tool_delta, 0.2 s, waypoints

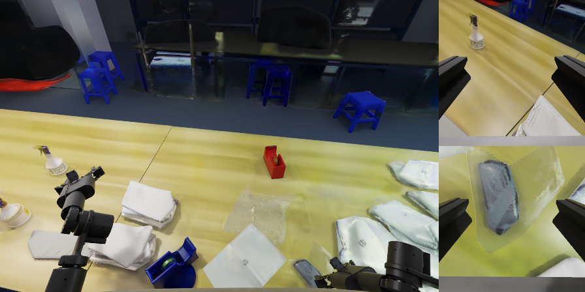R 380 835 264, -1 92 39, 92 -14 36, 75. L -525 598 526, -48 40 78, 82 -11 56, 76. Base. Camera 962, -1 66 75, 100 1 0

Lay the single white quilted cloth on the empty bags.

R500500500500500500503 L500500500500500500501 B502504488
